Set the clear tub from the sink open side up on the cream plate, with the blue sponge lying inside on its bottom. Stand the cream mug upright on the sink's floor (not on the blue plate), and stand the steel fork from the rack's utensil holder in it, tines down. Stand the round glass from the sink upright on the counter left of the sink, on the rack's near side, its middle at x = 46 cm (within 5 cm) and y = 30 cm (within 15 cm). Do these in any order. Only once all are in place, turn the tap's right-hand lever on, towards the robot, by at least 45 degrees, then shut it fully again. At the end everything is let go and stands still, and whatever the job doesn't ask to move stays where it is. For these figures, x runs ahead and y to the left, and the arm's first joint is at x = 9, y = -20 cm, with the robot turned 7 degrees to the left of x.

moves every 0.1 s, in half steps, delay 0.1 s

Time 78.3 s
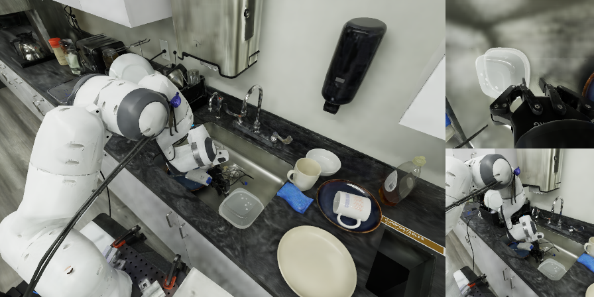C545 R500717393533590472432543560040e444566349

R520498472
R516496475
R514496473
R514496473
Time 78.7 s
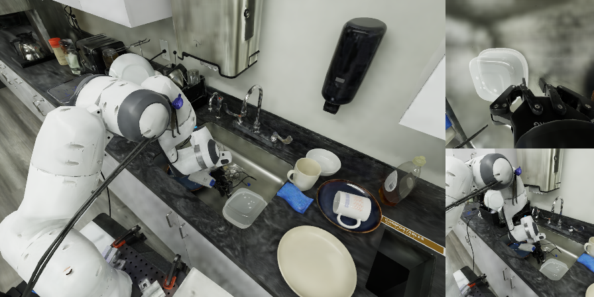C545 R502717393533590473432543560040e445566348

R512496473
R512496473
R512496473
R512496473
R512496473
R512496473
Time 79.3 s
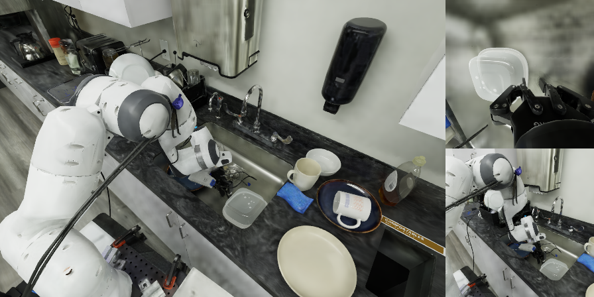C545 R502718393533591474431542559040e445566348

R512496473
R518490475494498498500
R524482478489498493500
R528466476480500480500
R534450477469500467500
R538436473461502457500
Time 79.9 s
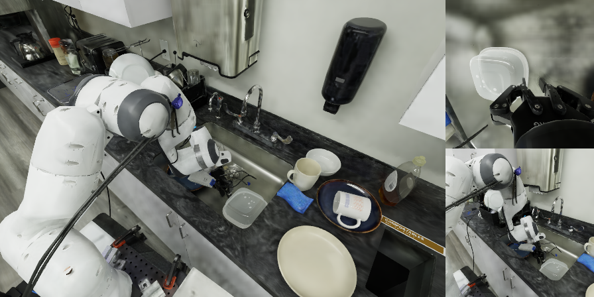C545 R502716393537588471432548556040e443566349

R543426469458504452500
R547426466460504453500
R551428462462506453500
R549438462467506461500
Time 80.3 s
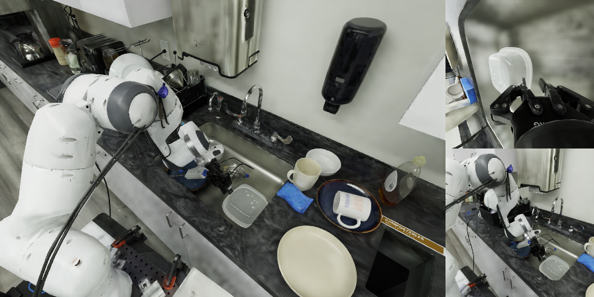C545 R504708392553574458442567547040e436566353

R549446462474506470500
R545452462482506478500
R545454462485506485500
R544454457489506489500
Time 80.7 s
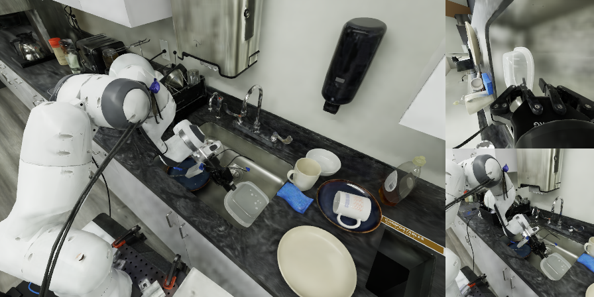C545 R508699390562561451453579539040e432566355

R542454451491506493500
R545454445492504495500
R545454437492504497500
R539456437494502502492
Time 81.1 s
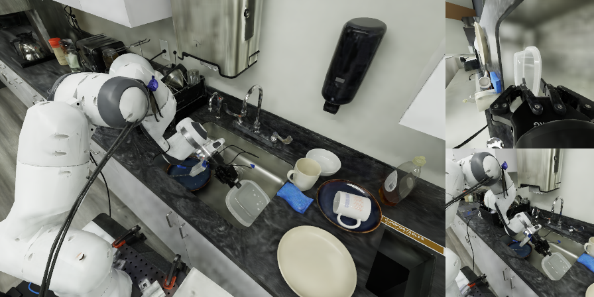C545 R514693388564558450457581539040e432564353

R536462433494504504492
R538466429494504505488
R538474427494504505495
R532478432496502506488
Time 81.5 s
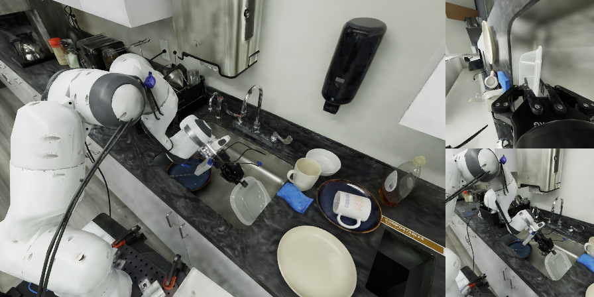C545 R520686384565556449458582538029e432561350

R523484438495502508492
R510486457499500508486
R497490468499500510491
R488496479501498508481
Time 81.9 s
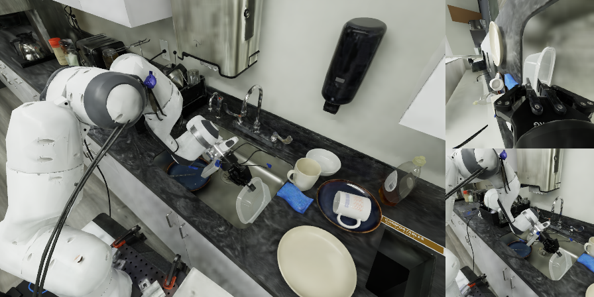C545 R527681376565554447460584537013e434559347

R479504488501498510488
R478504494501498508489
R477510492501500508495
R476510494501500508495
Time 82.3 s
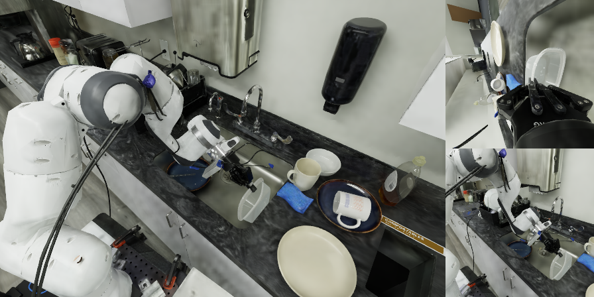C545 R528681376565555447459583537005e434557345

R476510494501500508495
R476510494501500508495
R480510494501500508495
R484510495502502506495
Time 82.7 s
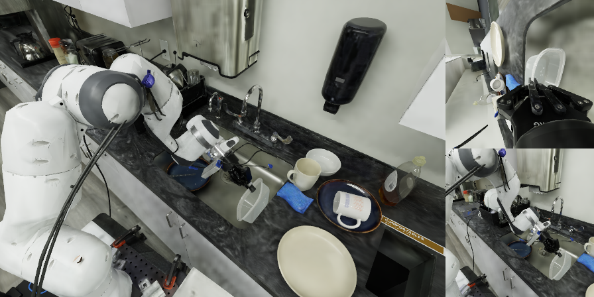C545 R526681375564556448457583536005e434557345

R490510495
R494500498
R494490502
R494484504
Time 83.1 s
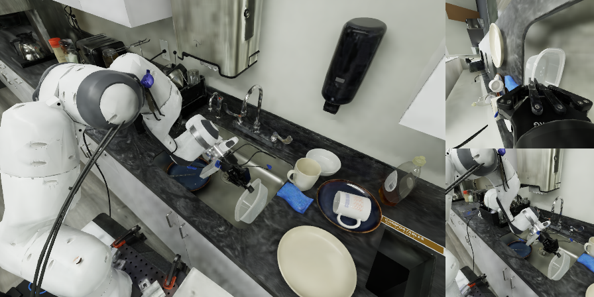C545 R525681375563558448456582537005e434556343

R496476504
R500476504
R506476504
R510476505
